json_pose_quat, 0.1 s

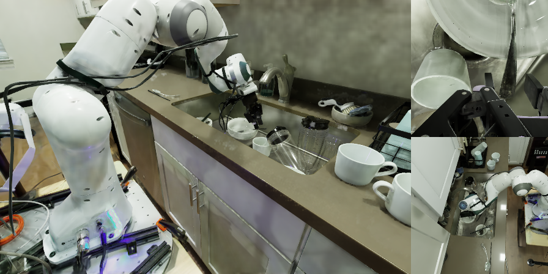R 734 35 -93, 15 -41 -90, 97 23 6, 41. Camera -19 -494 348, 54 68 -50, 78 -63 -2
{"arm": {"position": [0.734, 0.035, -0.093], "rotation": [0.194, 0.610, 0.759, -0.117], "gripper": 0.041}}

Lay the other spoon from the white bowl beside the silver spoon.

{"arm": {"position": [0.744, 0.023, -0.120], "rotation": [0.200, 0.608, 0.761, -0.109]}}
